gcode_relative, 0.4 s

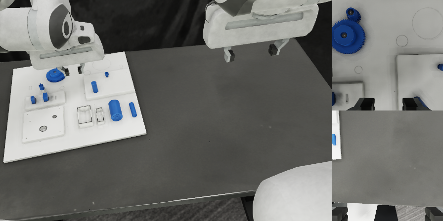R 334 -242 320, 1 -2 -100, 2 -100 2, 78. L 618 164 89, 2 -2 -100, 5 -100 2, 28. Camera -122 5 700, 66 -11 -75, -17 -99 0

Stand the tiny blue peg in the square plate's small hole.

T2 G91 G1 X15.7 Y-52.5 Z1.5 A-0.1 B0.0 C0.1 S29.0
